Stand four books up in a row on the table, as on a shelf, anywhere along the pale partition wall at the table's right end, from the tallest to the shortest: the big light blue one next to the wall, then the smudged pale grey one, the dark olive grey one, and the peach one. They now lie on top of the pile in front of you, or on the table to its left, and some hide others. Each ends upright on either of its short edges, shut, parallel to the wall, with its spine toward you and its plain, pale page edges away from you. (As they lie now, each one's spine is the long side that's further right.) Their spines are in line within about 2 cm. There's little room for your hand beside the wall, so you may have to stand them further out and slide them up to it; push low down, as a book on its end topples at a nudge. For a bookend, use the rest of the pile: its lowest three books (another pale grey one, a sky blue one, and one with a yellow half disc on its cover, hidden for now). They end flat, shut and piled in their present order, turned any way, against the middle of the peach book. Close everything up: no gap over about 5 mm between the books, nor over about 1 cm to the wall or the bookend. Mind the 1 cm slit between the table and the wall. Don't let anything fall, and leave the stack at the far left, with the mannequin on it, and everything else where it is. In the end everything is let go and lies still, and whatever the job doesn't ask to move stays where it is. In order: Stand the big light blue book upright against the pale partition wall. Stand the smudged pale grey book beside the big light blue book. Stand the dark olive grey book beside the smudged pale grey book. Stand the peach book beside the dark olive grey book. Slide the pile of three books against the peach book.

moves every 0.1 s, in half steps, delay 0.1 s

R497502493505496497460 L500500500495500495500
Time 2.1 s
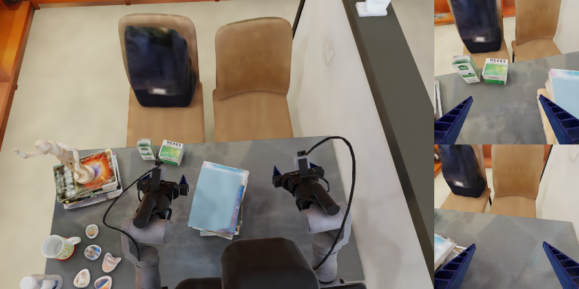C566 R565759349482556581598499522104e584758244 L459765340509559581599500489103e453759234

R494504487509492493460 L502500498489500490500
R486510470518484484460e553494423 L502498500480500481500e449484545
R482512459525478477471e572482393 L502500500472502472500e433474559
R479522447526476473484 L496500501468502469500
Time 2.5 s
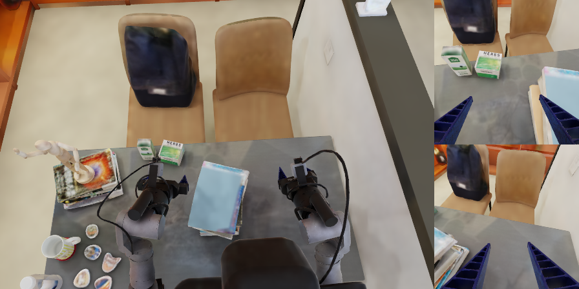C566 R563759345480548585595488529053e589757234 L461765339517566573598486489103e448757240

R475520446528474474495 L500500500466500467500
R475522446530474476500e548452392 L502500500466500467500e454464556
R477522446530474476500e550446408 L502498502467500465500e445460547
R478526444528474474500 L498502500464500467500
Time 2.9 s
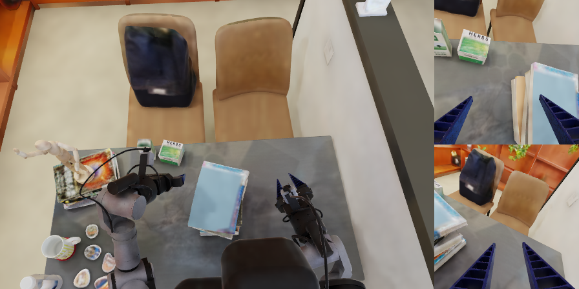C566 R559761335471531590584462540043e599750211 L462766338537575554591460494103e439751252

R479526447528476474500 L500502498464500467500
R477526446528474474500 L502502498466496469500e469464536
R477524446528474476500 L504502499466494471500e464462527
R479524447528476474500 L505504495465492477500
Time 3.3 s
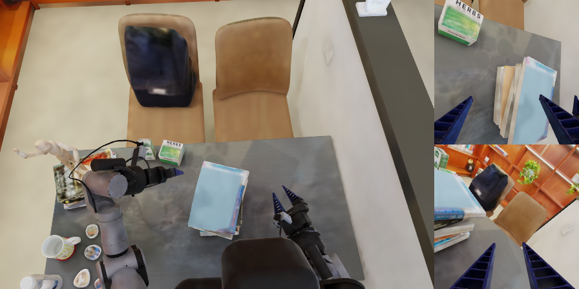C566 R554765325458517589566438542043e606740200 L463766338555576535579439508103e433744261

R477524446528476474500 L509504493465490479500
R477524446528474474500 L511502493466486483500
R479524449528474474500 L511502493465482487500e480474513
R479522449530474474500 L513502492465480491500e477476509
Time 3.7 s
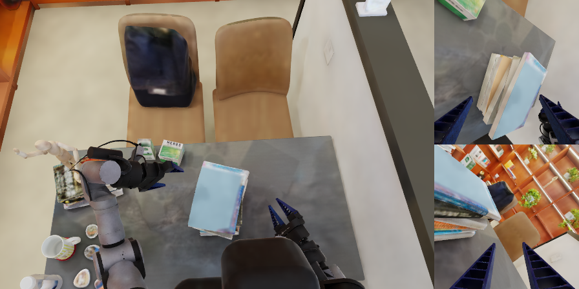C566 R549768314445506583544418536043e610735197 L465766336563574521567433532103e431739266

R479522449530474474500 L512508490464478497500
R482526455528476476500 L518506488465476501500
R483524463528476476500 L520504489465474505500
R485528476528476476500 L520502487465472507500e487482508
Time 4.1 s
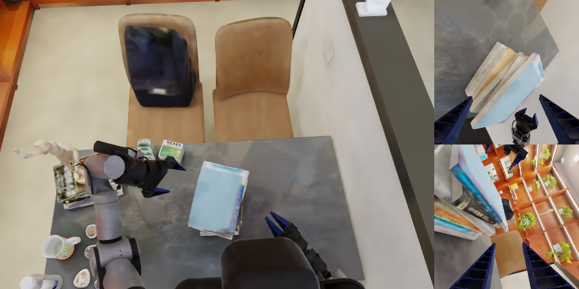C566 R545772304431500572522405521043e612735199 L468768334562578512557445561103e429736268

R490532486527478478500 L518504486464472509500e485480508
R495532495523480481500 L516506486464472511500
R496532499519484482500 L520504487464472509500
R498522502514488488500e486520516 L522508489466472509500
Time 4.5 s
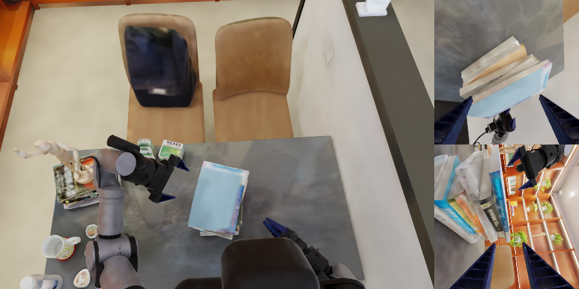C566 R543777302420499561505400505043e613738205 L472769331555583503543469585103e429733270

R498514502507492493500e481518503 L522514489466472509500
R503504507 L520516491469476508500
L519518493473480506500e500480516
L515514496481488505500e492480511
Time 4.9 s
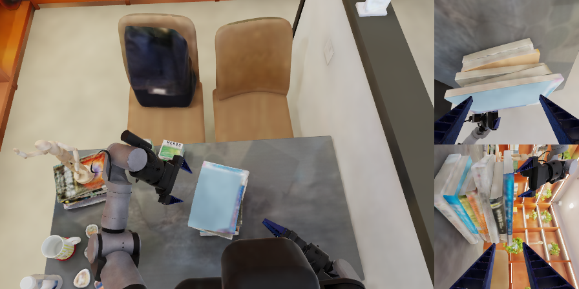C566 R542780302418501557500400500042e611740207 L476771329551586493526493596103e430731274

L504510499489492505500
Re489506494 L502504500496496501500
Re489506494
hold
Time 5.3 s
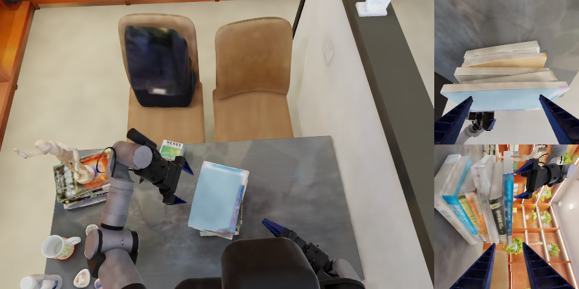C566 R542780302417500556500400500042e611741207 L478773328549586489521500598103e430728275

hold
hold
hold
hold
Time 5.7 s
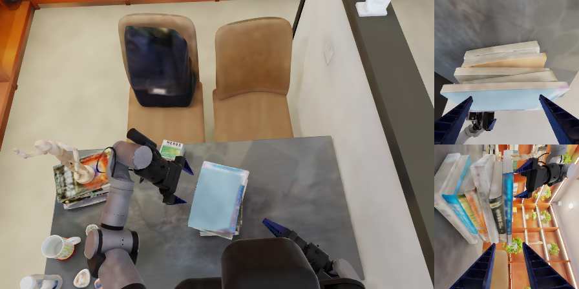C566 R542780302417500556500400500042e610741206 L478773328549586489521500598103e430728275

hold
hold
hold
L502506500
L504514501
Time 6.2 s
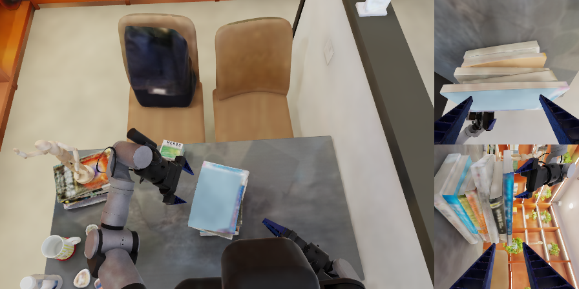C566 R542780302417500556500400500042e610741206 L478773328549586489521500598103e430728275

L504530499
L507542495e485498492
L520532491e481492493
Re489504494 L524516487
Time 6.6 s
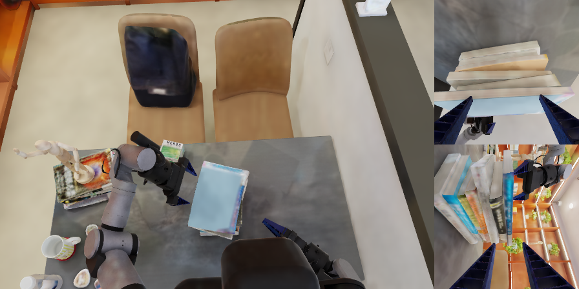C566 R542780302417500556500400500042e610741206 L480779328550586490521499598103e429729275

Re487504494 L534504487
L538502489
L540502488500502500500e499494504
L540502488e497490506
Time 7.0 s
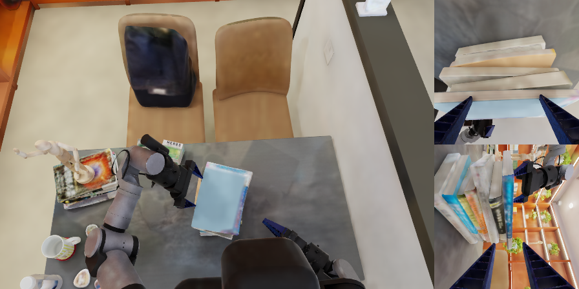C566 R542780302418500557500400500042e609742206 L487780326549586490521500598103e429729274

R493500503 L536500487500504502500
R489500507 L542500488
R475496517 L540500490
R462496525 L534500491
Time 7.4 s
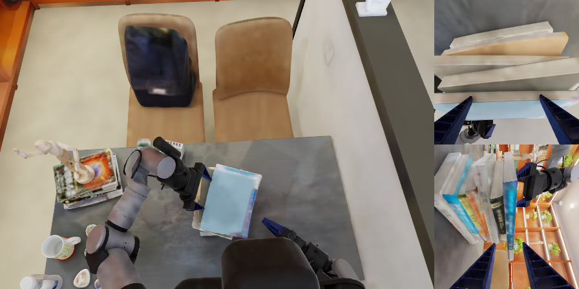C566 R541780303418501557499400501042e608742206 L495780324549587489522501598103e430729275

R456494528 L521498493e497490506
R453496530 L515498496e493486507
R458496526 L498500500
R462496523 L490500503
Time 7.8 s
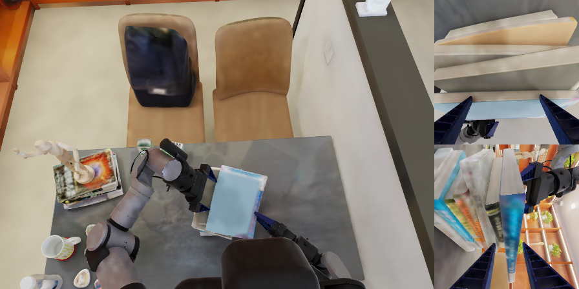C566 R533780308418501557499400500042e606746210 L499780323549587489522500597103e430728276

R475496517 L477500505
R482496510 L469500508
R491498505 L473500506
R495498503 L481502503
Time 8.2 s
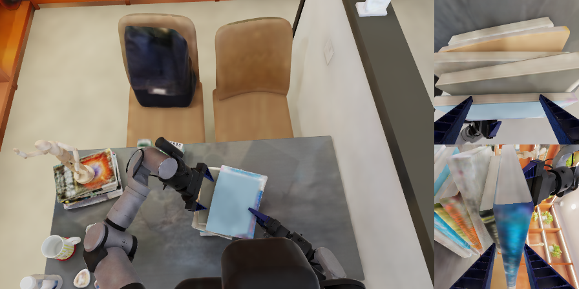C566 R529780311418501557499400500042e605748213 L495780324549587489523500597103e429727276

R498498502 L490502501e490488501
L494500499e492488503
hold
hold
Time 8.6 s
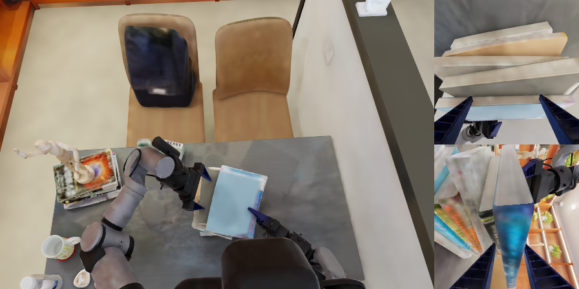C566 R529780311418501557499400500042e604748213 L493780324549587488523500597103e427725276

hold
hold
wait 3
R500500500500502500460
R500500500500502500460
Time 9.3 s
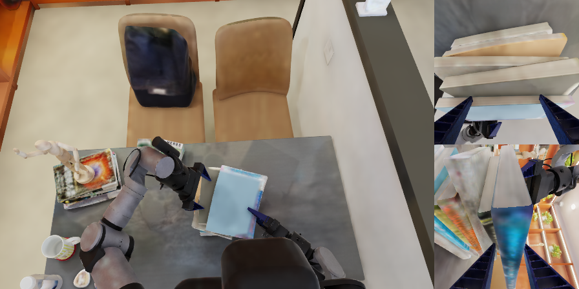C566 R528780311418500557500400500035e604748213 L493780324549587488522500597103e427725276

R502502500500502500473
R502502500500500500483
R502502500500500500483
R502502500500500500483
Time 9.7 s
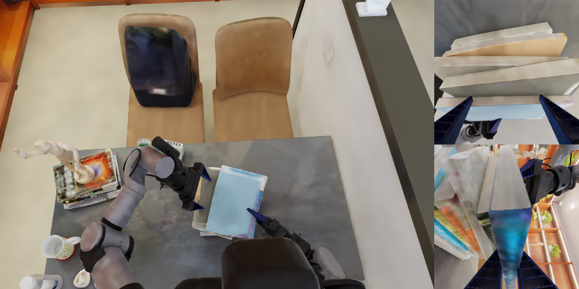C566 R528779311418500557500400500018e604748213 L493780324549587489522500597103e427725276

R502490502
R503476505
R511450508500502502490
R513428510499504504490
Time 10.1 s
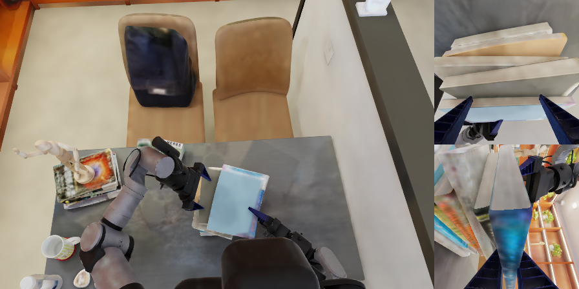C566 R530778312418502558499400501018e605747212 L493780324549587489522500597103e427725276

R530438516494516513490
R548458517487526520490
R562478517481536521490 L492500501
R564480519480538523490 L484500502
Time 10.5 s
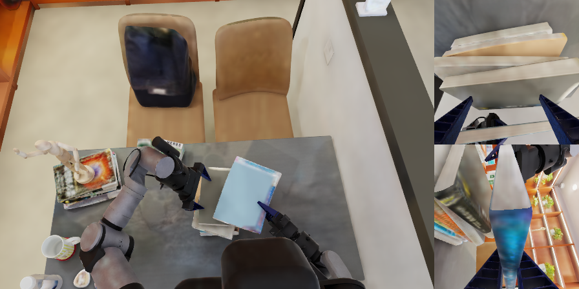C566 R538769316428500569508401509018e606743206 L493780324549587489522500597103e427725276

R564482519478540527490 L469502504500488500500e472490484
R566480522478540525490 L459502504500478500500e460494470
R563478523480540525490 L455504502500478502500
R561476525482540526490 L463500503500480500500
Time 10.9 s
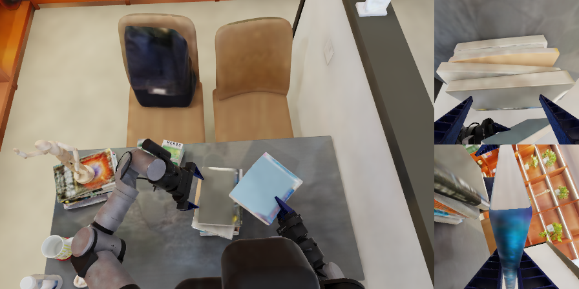C566 R553768320452504588529407521018e599741196 L487779325549587493513500599103e422724272

R563478523482536528490 L473500502500486500500
R565480524482534530490 L484502500500490500500
R567484526482532530490 L494502499
R567484526483528532490
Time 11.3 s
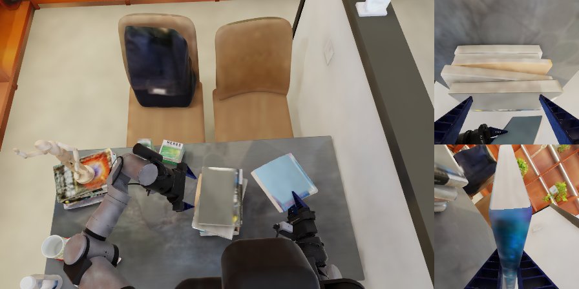C566 R568768325476513596553419524018e593740192 L482779326550587498503500600103e418724269

R571488524485526536490
R573490525486524538490
R577496523488520539490
R579496524490518541490
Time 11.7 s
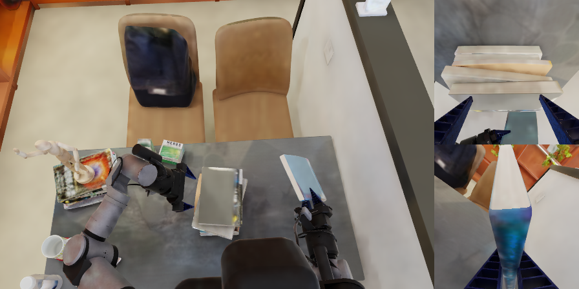C566 R584769328491524597578441522018e598740195 L482779326550587498503500600103e418724268

R584504520490516543490
R586508520490514545490
R590508521490514543490
R590506521492516543490
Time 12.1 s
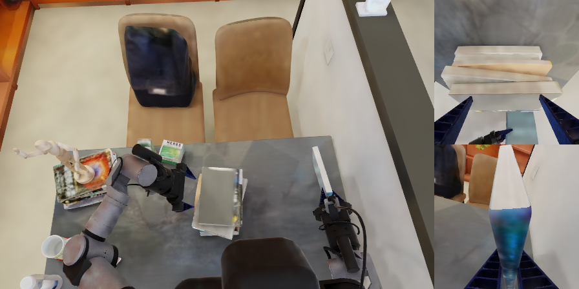C566 R601773331494532595595474515018e611736200 L482780326550587499503500600103e418724268

R566514518493512535490
R546522515496508526490
R521518511500504516490
R505512507501502508490
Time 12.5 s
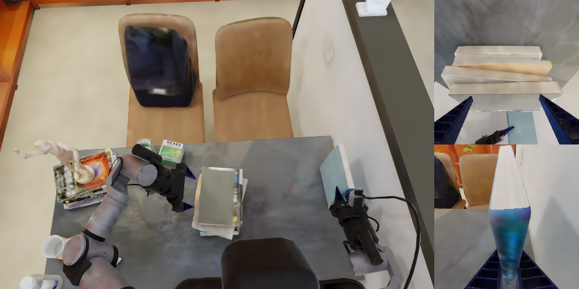C566 R614779333494537593600497508018e621730205 L482780326550587499503500600103e418724268

R495500507
R495492507
R495488507
R495488507
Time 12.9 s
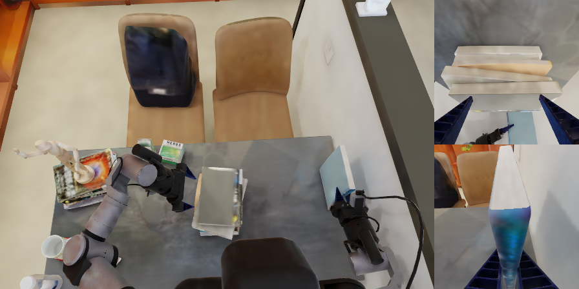C566 R615781333494537593600500507018e621730205 L482780326550587499503500600103e418724268

R495488507
R495488507
R495492505
R497494504
R498496502
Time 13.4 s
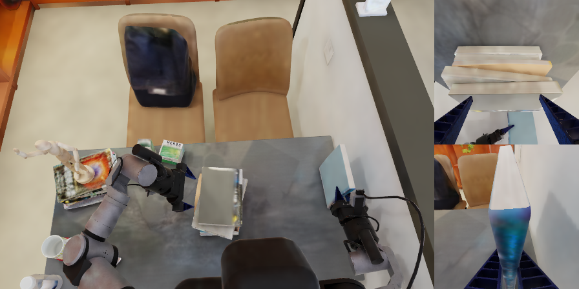C566 R615780334493536593600500507018e621730206 L482780326550587499503500600103e418724268

hold
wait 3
R500506500
R500510500
R502514498
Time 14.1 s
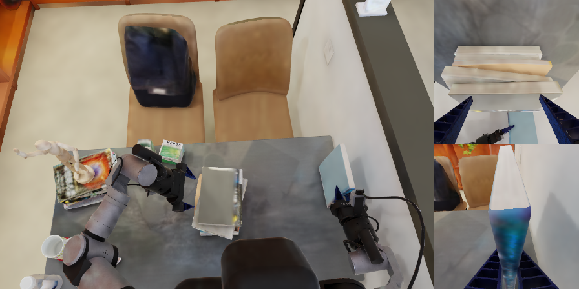C566 R614780334493535593600500507018e621731206 L482780326550587499503500600103e418724268

R502514498
R500512500
R500508500
R500506498
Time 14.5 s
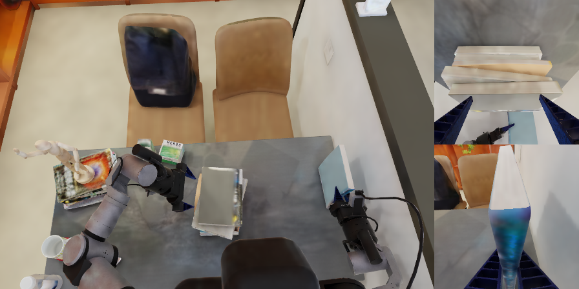C566 R615782334493535593600501507018e621731206 L482780326550587499503500600103e418724268

R500504498
hold
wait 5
R500502500498500500514
R500502500498500500513
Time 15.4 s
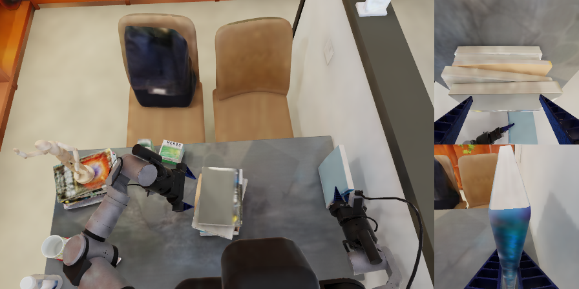C566 R614782334493535593600500507019e621731206 L482780326550587499503500600103e418724268

R500502500500500500510
R503504496
R503506496
R500504498
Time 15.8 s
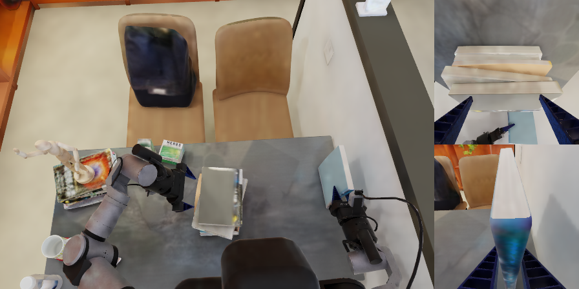C566 R614781335493535594600500507029e621731206 L482780326550587499503500600103e418724268

R502506486 L502508500
R502506474 L502514500
R504510446 L508532497
R503512424 L512544498
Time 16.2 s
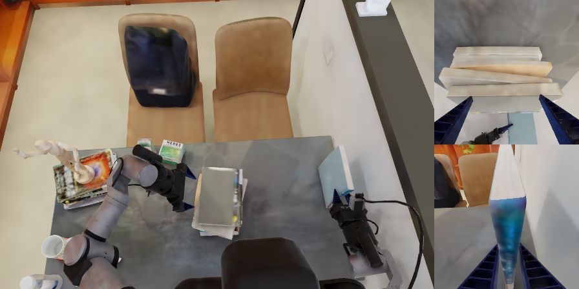C566 R615782331493535593600500507029e620730203 L482782326550587499502500600103e419725268

R486512429505494491500 L527530494498504500500
R463506446512488484500 L537510495
R438502467522480477500 L545500496500508500500
R426500479526476471500 L547498497502510500500
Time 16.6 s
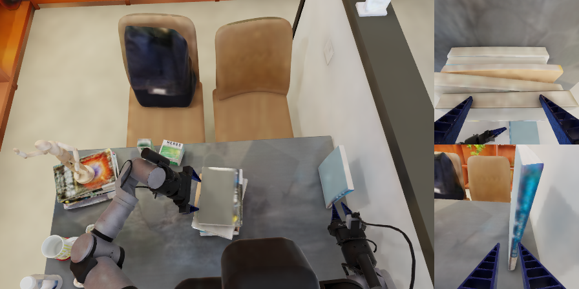C566 R610783319490529595598489514029e616726194 L488787325549587497504501600103e422728269

R422500483527476469500 L551498495500510498500
R421496487527476469500 L549498495500510498500
R421496487526476471500 L543498496500508500500
R423496487527474469500 L537498495500508500500
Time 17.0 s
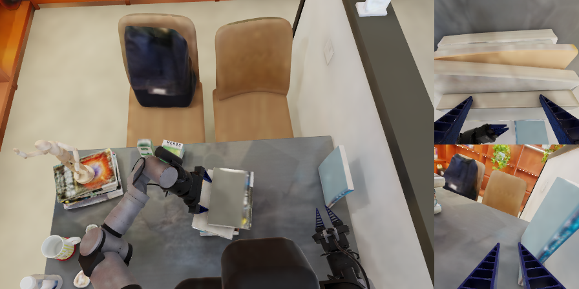C566 R594782315477513596589462527029e609730192 L497787325550587495511500599103e427729273

R423498485527474469500 L527498496500506500500
R421498487529474470500 L518498499
R421498487529474470500 L504498501
R423496487527476469500 L494498501
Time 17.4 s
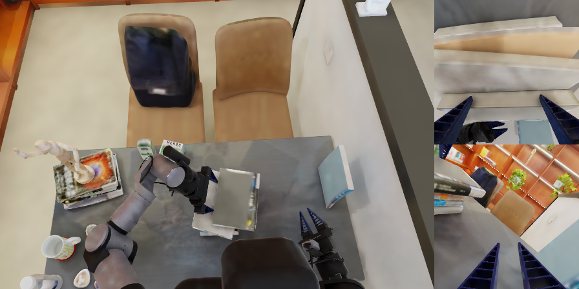C566 R578781312460501591570436532029e606735194 L501787324549587493513500599103e429729274

R421496487527476469500 L482500501
R419494486529474470500 L473500504
R421494487529474470500 L477500503
R423496487527474469500 L486500502e503506496
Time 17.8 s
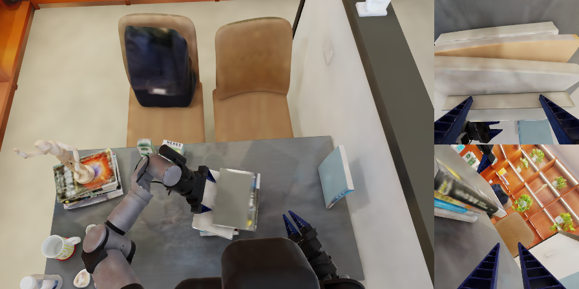C566 R561780309443495582546415527029e605739198 L498786325550587493514500599103e428728274

R427498488527474469500 L492500499e504508499
R433498488527474469500
R451508493526476471500
R464514499524476473500
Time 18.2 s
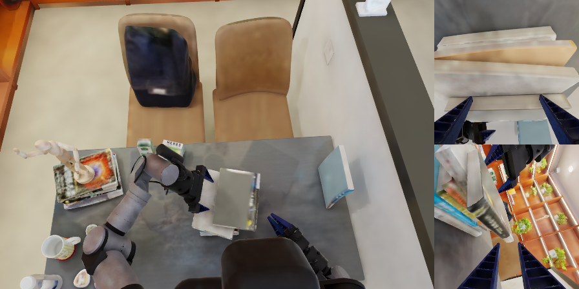C566 R547780306427495569520403515029e606742204 L497786325549587493514500599103e428729273

R479520503520480477500
R490518503519484480500
R494516501512488486500
R496510501507492491500
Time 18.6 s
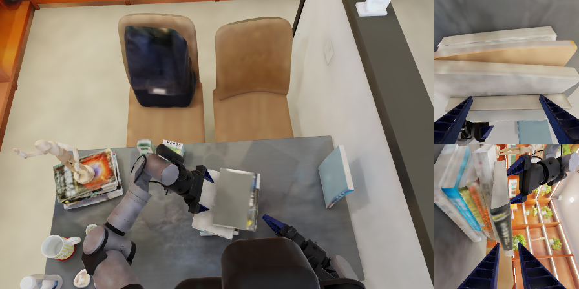C566 R543784307419499558503400502029e609744211 L497786325549587493514500599103e428729273

R496504499
R498500500
hold
hold
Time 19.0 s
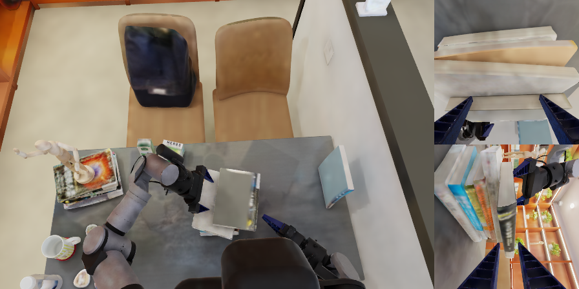C566 R543785307417500556500400500029e609745213 L497786325549587493514500599103e428729273

R491500507500498500520
R486500516500498500520
R469502530500498502510
R452502538
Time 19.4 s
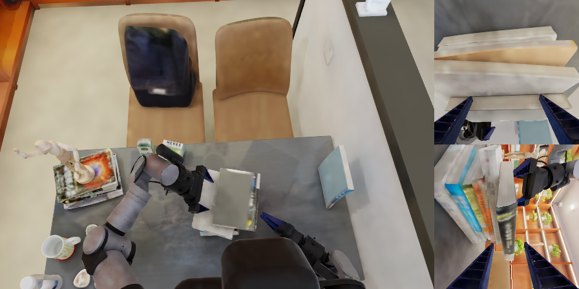C566 R541785309417500555500400500048e609746215 L497786325549587493514500599103e428729273

R446498537
R449498533
R464500523
R478498513
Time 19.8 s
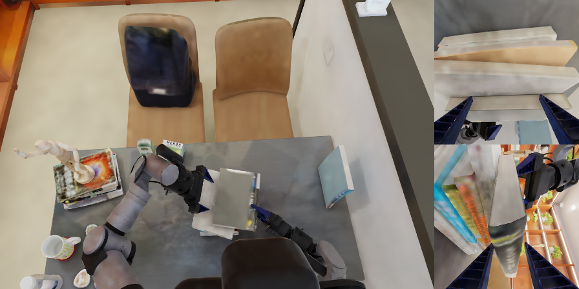C566 R531785316416500555500400500048e605750221 L497786325549587493514500599103e428729273

R491502505
R496500501
hold
hold
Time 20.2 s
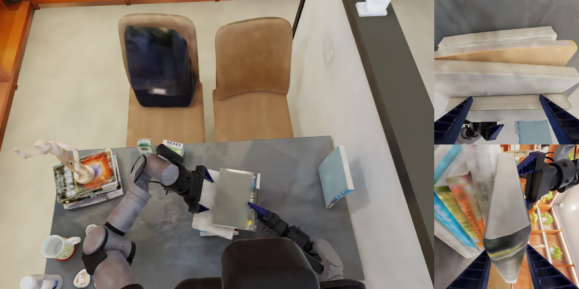C566 R529785317416500555500400500048e604751222 L497786325549587493514500599103e428729273

R498500500500500500460
R498500500500500500460
R500500500500500500466
R500500500498500500475
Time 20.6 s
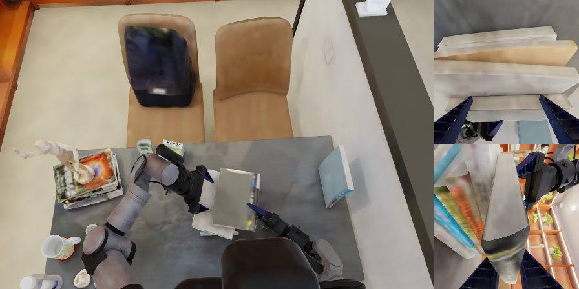C566 R529785317416500555500400500026e604751222 L497786325549587493514500599103e428729273

R500500500498500500475
R500500500500500500475
R504490503
R505478505
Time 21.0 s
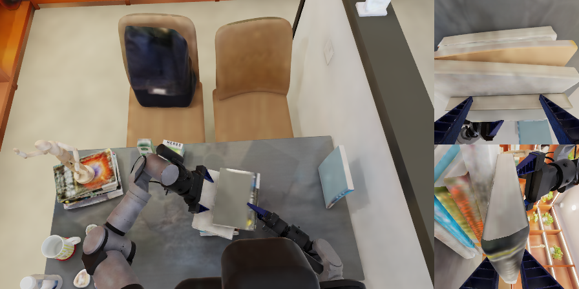C566 R529785317416500555500400500026e605750222 L497786325549587493514500599103e428729273

R509450507498502502490
R511428510
R521434511490510511490
R533452513479520519490
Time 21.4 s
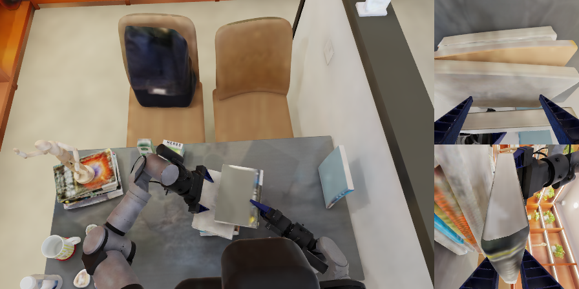C566 R532777319418501557501400504026e610747220 L497786325549587493514500599103e428729273

R539470508473524522490 L492500503
R543474508470526524490 L483500506500502500500
R543476508468528526490 L462500509500508500500
R543474508468528526490 L448498513500512500500
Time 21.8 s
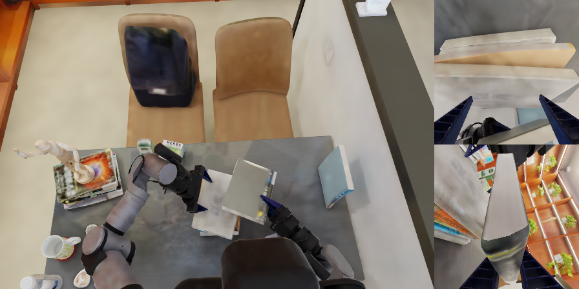C566 R540773321430504571520405524026e611743212 L494786325550586492516500599103e428728274

R541474508470528526490 L443496516500510502500
R541474510470528526490 L449498515500508502500
R541476510470528526490 L466498511500506500500
R541476510472528526490 L479498507
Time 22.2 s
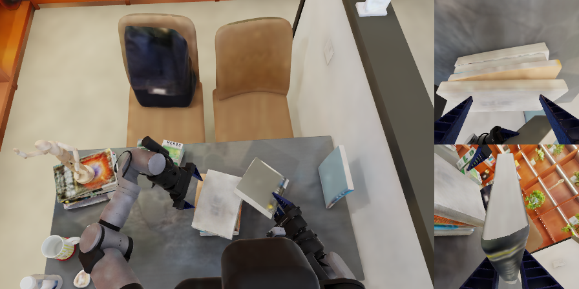C566 R550771323446512583544419540026e611739205 L484786327548587488525500597103e427725275

R541482512474528529490 L489496505
R541486512476528529490 L495498503
R543492512477530531490 L499498504
R543496512477530531490 L499498504
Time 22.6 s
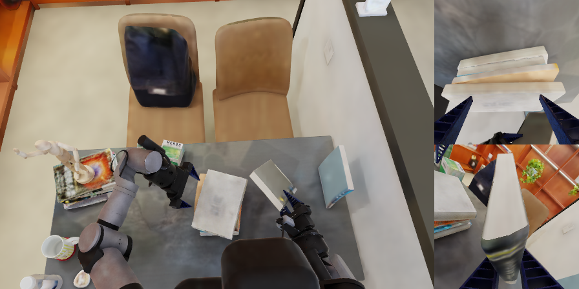C566 R559771325461521590567440543026e610738201 L482786327549586487525500597103e426725276

R545502512479530531490
R547504513481532532490
R547510511481532534490 Le495488505
R547512513483532534490 Le495486505
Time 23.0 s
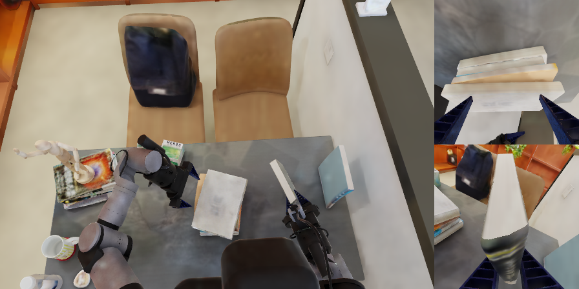C566 R569774327477531592588466533026e604741199 L482786327549586487525500597103e426724276

R548512515483532532490
R548510517483532532490
R538514514488526525490
R524518514493518519490
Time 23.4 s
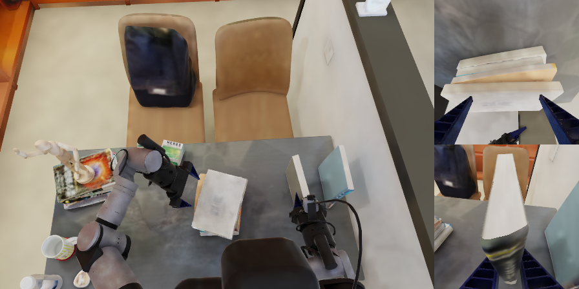C566 R579780328490541591599492514026e598745200 L482786328548587488525500597103e426723276

R513518508496510512490
R507510507499506506490
R501498506
R501490506
